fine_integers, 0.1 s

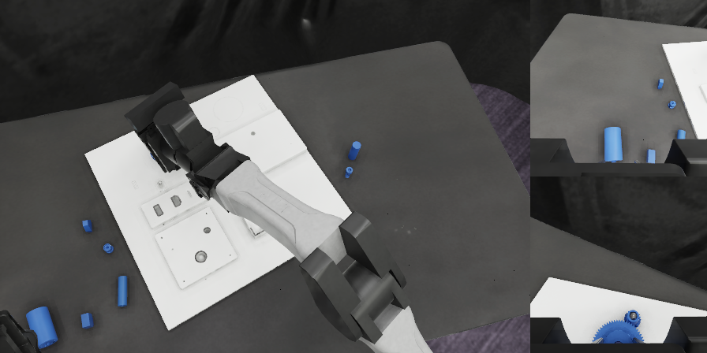R 602 59 39, 77 40 -50, 46 -89 1, 30. L 297 303 133, 76 11 -64, 14 -99 0, 32. Camera 159 -2 780, 40 -13 -91, -29 -96 1
60231,5948,3913,-24627,-6060,-14250,3010,29713,30259,13260,-27849,-2009,-13111,3177

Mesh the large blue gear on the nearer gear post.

60237,5955,2996,-24741,-5906,-14100,2025,29711,30248,13240,-27852,-2009,-13107,3180
